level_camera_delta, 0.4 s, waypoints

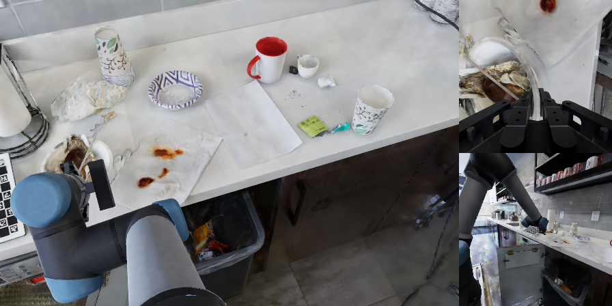R -319 698 426, -18 82 54, 26 57 -78, 7. Camera 759, 0 80 61, 100 0 0

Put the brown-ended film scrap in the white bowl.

R500499493501500500493
